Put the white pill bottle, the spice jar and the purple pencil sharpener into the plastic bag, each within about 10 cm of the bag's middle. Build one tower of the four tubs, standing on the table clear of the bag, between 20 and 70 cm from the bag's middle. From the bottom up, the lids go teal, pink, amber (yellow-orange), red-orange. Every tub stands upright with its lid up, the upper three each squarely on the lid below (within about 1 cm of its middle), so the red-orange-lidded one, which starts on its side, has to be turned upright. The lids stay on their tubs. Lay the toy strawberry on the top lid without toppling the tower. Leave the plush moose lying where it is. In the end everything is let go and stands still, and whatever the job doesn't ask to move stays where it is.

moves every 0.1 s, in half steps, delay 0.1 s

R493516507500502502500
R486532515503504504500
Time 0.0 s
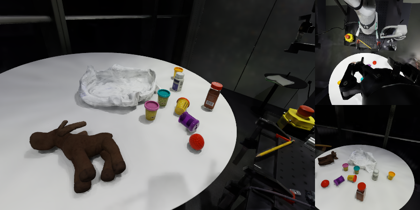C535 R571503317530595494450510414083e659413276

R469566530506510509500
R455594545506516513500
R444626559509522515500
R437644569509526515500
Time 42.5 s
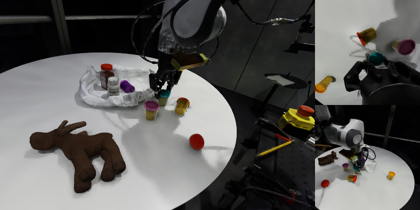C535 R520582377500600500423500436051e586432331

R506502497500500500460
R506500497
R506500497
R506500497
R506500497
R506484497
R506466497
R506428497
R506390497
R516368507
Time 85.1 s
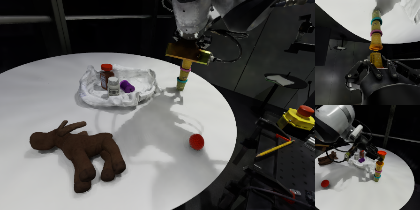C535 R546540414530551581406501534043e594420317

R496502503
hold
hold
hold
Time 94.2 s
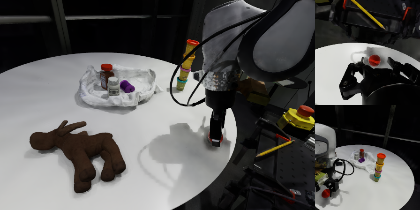C535 R563586331527595486456499410083e592421316

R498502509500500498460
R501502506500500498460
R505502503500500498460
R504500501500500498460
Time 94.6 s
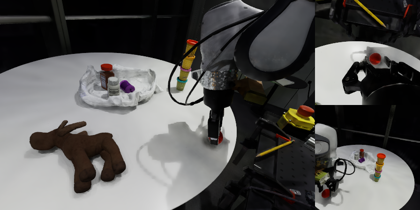C535 R562587332527595486456500410054e592421317

R504498499500500498460
R502496500500500498460
R502496500500500498460
R502496500500500498460
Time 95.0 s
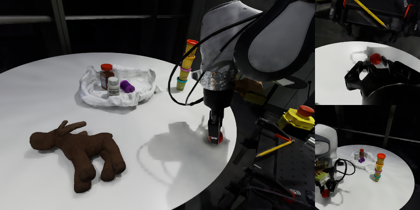C535 R562587332527595486456500410044e592421317

hold
hold
hold
hold
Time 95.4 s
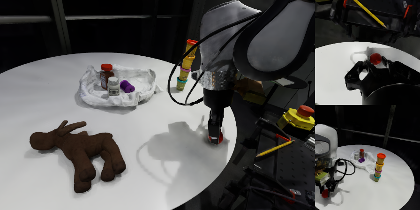C535 R563587332528595486456500410044e592421317

R501480504
R499464508500502500490
R495426527500508502490
R490394545503512504490
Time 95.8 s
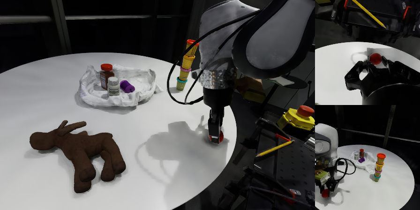C535 R563585333529595485455500411044e595419316

R484358568503516504490
R483334583503516504490
R480324591503516504490
R481324595501514504490
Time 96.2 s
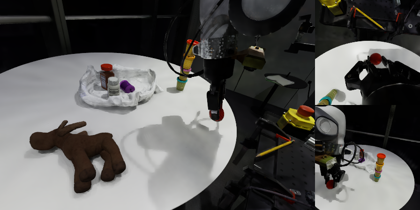C535 R560568343528595484448500414044e605414313

R479332597501514504490
R478342602501514504490
R476354610500514502490
R471362617500516500490
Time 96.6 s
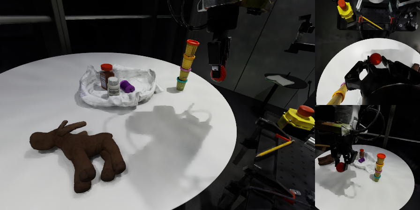C535 R557540360524595481440500420044e617410310

R465378631500516500490
R461392641500518500490
R454424659500520498490
R446452671497520496490
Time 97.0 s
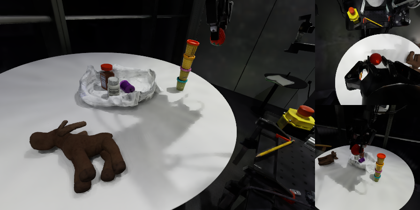C535 R554520380521596481432501427044e616411313

R442492669495520497490
R435522665494518499490
R441556631494514499490
R449576599494508499490
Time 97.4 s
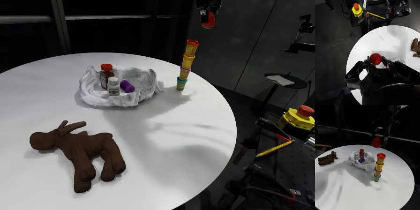C535 R550517404521596479425502434044e606417324

R460576556494504501490
R466566527
R470540512
R471520505499500506490
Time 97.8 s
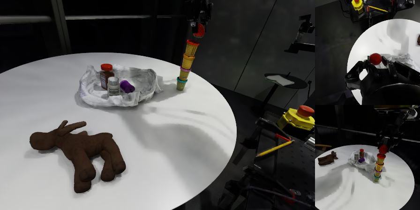C535 R549527410523594476423502436044e599424332

R472508505499500508490
R474504503499500508490
R476506502499500508490
R478508500499500506490
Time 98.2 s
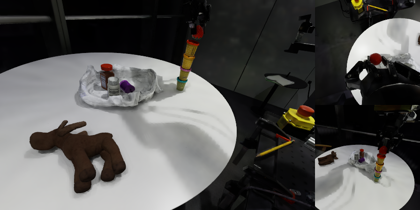C535 R548528411522594476423502436044e598425333

R480508502
R484508503
R489508504
R494504501
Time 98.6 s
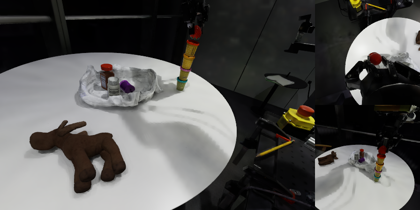C535 R546528411520595476423500436044e597426334

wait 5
R504508499
R504516497
R504516497
R506516497
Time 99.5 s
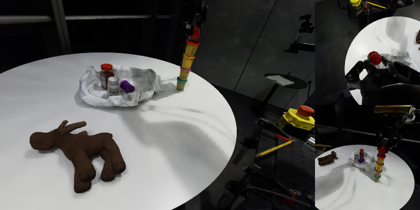C535 R545529411520595476423500436044e597426334

R506512497
R505508495
R505506495
R505506495
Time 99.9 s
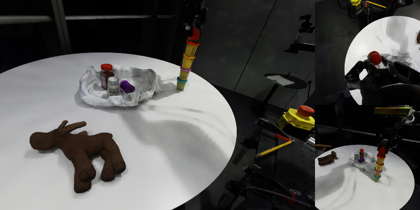C535 R545530411520595476423500436044e596427334

R505506495
R505504495
R504500497
R504500497
R504500497500500500538
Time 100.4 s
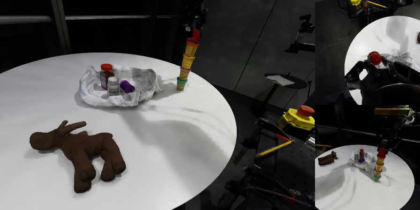C535 R545531411520595476423500436044e596427334

R504500497500500500538
R504498497500500500538
R502496498500500502531
R500494500500500502523
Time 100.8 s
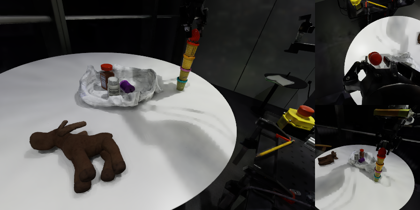C535 R546532411521595476423500436067e596426334

R500492500500500502515
R500494500500500500507
hold
hold
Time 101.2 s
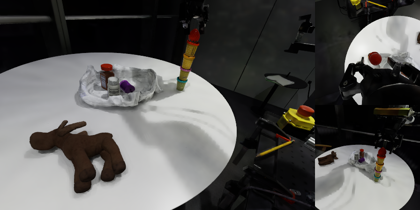C535 R546531411520595476423500436083e597426334

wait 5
R495480505
R492460510
R485426519
R478394526
R479396528
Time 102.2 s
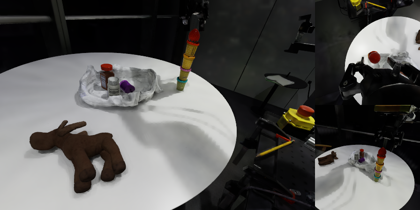C535 R544524412520595476423500436083e597426334

R482410526
R489444518
R494474511
R498492509
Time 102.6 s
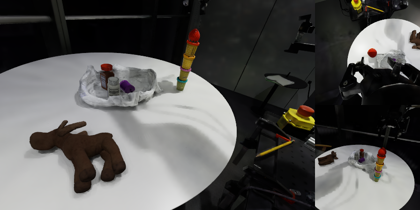C535 R542513414519595477424499436083e597426334

R497500507
R497502507
R497502507
R498502509
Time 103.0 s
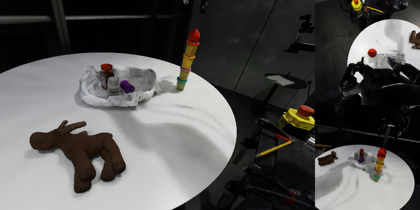C535 R542513414519595476423500436083e597426334

R497500507
R497500507
hold
hold
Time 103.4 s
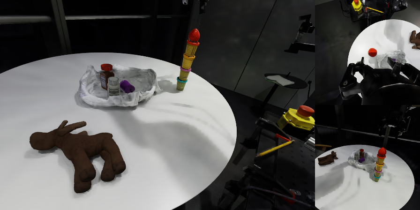C535 R542513415520595476423500436083e596427335

hold
hold
hold
hold
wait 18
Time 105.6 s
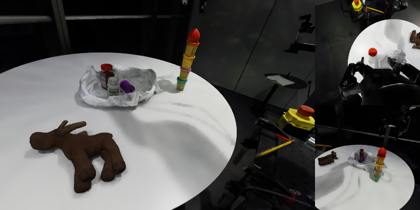C535 R542513415520595476423500436083e596428336

hold
hold
hold
hold
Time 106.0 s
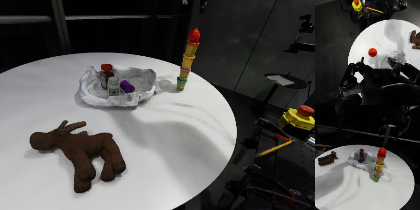C535 R542513415520595476423500436083e596427336

done
